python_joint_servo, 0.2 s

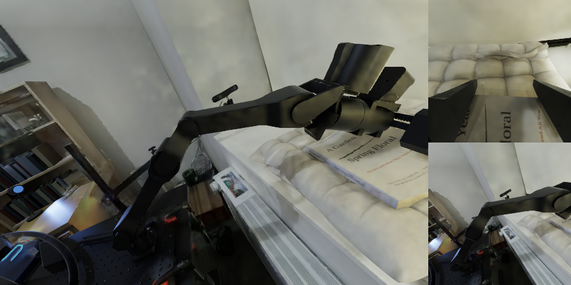R joints -14 144 133 -22 -13 -7, 673 -129 161, 85 2 -53, 1 -100 -2, 79. Camera 322 -384 411, -1 91 -42, 91 -17 -38
arm.servo_j([-0.247, 2.516, 2.322, -0.378, -0.231, -0.125])
arm.gripper.move(0.079)

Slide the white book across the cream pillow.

arm.servo_j([-0.248, 2.523, 2.329, -0.384, -0.222, -0.121])
arm.gripper.move(0.080)
